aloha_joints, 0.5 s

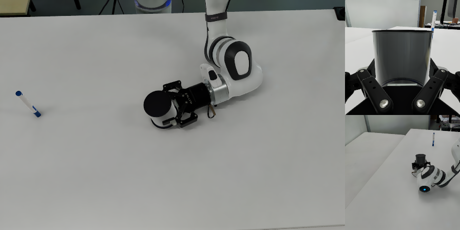R joints 40 46 -13 -95 -78 93 139, 677 73 57, 41 -91 -3, -91 -41 1, 83. Camera 1066 116 852, -43 0 -90, -3 100 2
[0.700, 0.807, -0.225, -1.652, -1.368, 1.621, 2.427, 0.93]

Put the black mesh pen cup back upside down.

[0.694, 0.838, -0.221, -1.613, -1.346, 1.615, 2.420, 0.48]
